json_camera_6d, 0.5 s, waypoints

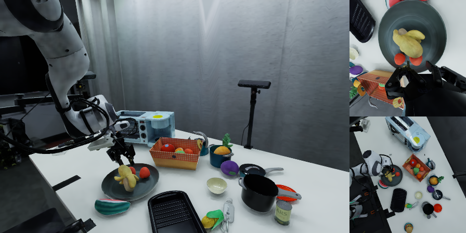R -227 230 821, 34 90 25, -89 23 38, 60. Camera 499, -5 -96 -27
{"arm": {"position": [-0.227, 0.230, 0.821], "rotation": [-0.287, 0.359, -0.888, -0.894, 0.233, 0.383], "gripper": 0.060}}

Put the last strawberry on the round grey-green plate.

{"arm": {"position": [-0.181, 0.168, 0.823], "rotation": [-0.389, 0.399, -0.830, -0.876, 0.118, 0.468], "gripper": 0.060}}
